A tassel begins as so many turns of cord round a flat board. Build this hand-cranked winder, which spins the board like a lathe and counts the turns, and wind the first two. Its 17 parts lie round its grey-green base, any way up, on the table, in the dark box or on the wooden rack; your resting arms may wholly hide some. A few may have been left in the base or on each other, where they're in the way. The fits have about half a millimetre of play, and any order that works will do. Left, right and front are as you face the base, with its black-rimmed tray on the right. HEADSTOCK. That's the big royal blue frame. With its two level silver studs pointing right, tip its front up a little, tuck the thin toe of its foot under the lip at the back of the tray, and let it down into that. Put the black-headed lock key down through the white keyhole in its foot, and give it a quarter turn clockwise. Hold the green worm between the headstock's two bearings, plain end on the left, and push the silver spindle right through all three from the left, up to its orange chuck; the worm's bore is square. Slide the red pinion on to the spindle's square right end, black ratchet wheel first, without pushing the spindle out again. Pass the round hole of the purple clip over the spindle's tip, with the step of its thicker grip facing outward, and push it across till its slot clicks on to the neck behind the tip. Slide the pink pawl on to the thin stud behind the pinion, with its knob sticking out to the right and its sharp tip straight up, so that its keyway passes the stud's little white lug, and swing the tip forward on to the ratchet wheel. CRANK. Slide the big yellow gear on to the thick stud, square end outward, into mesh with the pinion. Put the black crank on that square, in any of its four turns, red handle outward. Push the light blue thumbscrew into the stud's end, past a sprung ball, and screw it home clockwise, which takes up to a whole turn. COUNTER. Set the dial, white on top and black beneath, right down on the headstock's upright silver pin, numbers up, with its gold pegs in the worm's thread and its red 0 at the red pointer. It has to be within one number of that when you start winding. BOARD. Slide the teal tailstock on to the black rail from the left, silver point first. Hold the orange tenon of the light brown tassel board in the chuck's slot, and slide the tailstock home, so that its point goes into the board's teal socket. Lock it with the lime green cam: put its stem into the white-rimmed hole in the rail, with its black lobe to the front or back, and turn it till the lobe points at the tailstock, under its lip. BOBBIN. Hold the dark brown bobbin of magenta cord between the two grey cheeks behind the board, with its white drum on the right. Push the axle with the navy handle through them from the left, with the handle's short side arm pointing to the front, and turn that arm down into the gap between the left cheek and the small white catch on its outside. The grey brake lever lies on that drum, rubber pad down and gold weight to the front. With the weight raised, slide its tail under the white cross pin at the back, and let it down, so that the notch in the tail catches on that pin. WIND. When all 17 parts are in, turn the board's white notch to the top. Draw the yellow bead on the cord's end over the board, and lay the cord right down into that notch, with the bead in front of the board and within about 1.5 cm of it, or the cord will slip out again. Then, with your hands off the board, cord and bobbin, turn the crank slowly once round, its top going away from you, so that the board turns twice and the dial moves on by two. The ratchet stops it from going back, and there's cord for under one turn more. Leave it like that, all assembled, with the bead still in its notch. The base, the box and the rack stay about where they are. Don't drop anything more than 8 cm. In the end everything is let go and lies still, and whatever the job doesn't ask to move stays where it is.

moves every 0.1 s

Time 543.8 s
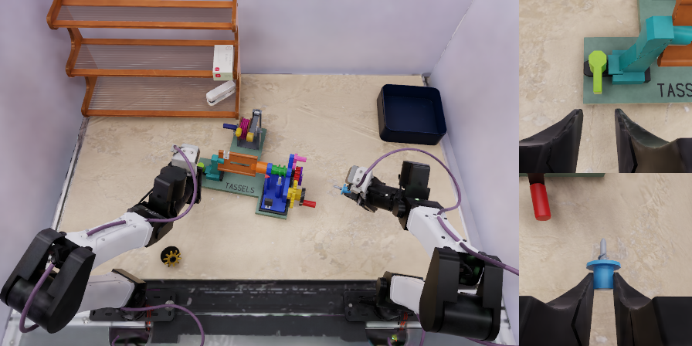C561 R560725357427546551535461585017 L461726367519551584598499479032

R462480484552471500490
R458490485535477502490
R454499485519483503490
R464498492509489503490
